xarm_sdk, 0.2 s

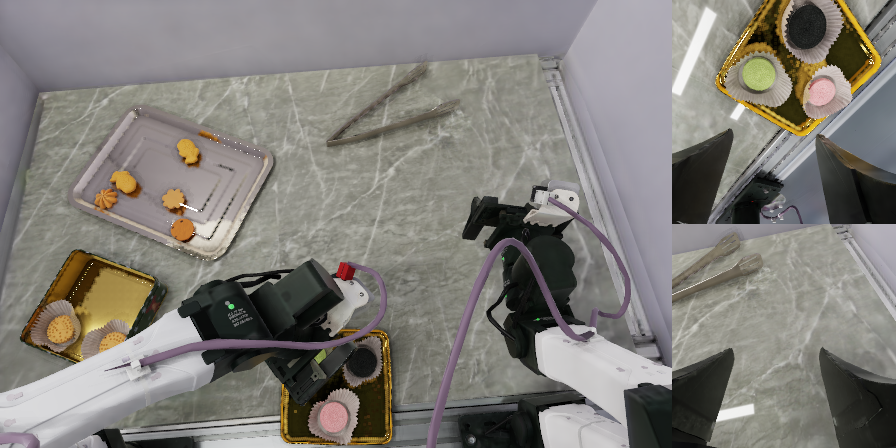R 344 -317 118, 97 -16 -18, -18 -98 -8, 83. L 127 28 118, 2 -31 -95, -81 -57 17, 82. Camera 47 -30 790, 39 -1 -92, -7 -100 -2
right.set_servo_cartesian([343.8, -316.6, 117.9, -156.5, -78.4, -33.5])
right.set_gripper_position(850)
left.set_servo_cartesian([126.9, 27.8, 118.5, 169.7, -15.0, -52.2])
left.set_gripper_position(846)

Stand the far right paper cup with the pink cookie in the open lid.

finish()
